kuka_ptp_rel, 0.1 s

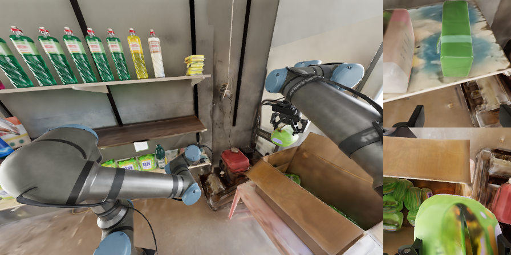R joints -86 -84 -76 -110 89 240, 432 -414 459, 0 1 -100, 83 55 0, 75. L joints 34 -90 127 -146 -58 -57, 497 62 179, 62 6 -79, 10 -99 0, 87. Camera -101 -26 761, 89 14 -43, 12 -99 -7

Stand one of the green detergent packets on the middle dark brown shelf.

R: PTP_REL {A1 0.29, A2 -0.12, A3 0.82, A4 -0.69, A5 0.05, A6 2.35}
R: GRIP(36.0)
L: GRIP(87.3)
